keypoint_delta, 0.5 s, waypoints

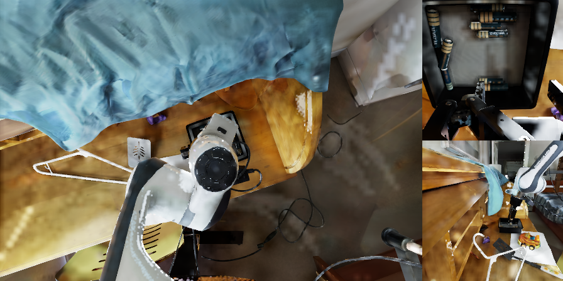R -18 679 67, -8 97 23, -95 0 -31, 69. Camera 773, 0 99 10, 100 0 0

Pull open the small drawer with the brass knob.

R515541543491497513501498513
